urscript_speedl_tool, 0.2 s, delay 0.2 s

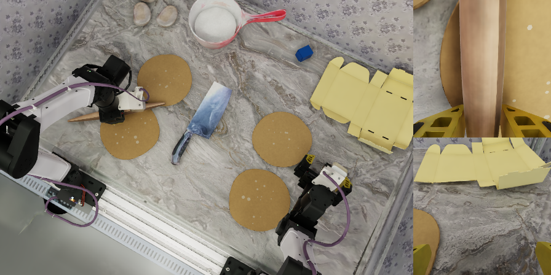R 339 993 123, 55 44 71, 80 -5 -59, 93. L -276 1043 305, 0 100 -1, 19 -1 -98, 28. Camera 1062, 0 98 21, 100 0 0

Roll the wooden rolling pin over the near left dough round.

speedl(in_tool([0.000, 0.000, 0.000, 0.00, 0.00, 0.00]), a=5) # right
rq_move(0) # right
speedl(in_tool([-0.025, 0.076, -0.062, 0.00, -0.03, 0.65]), a=5) # left
rq_move(200) # left
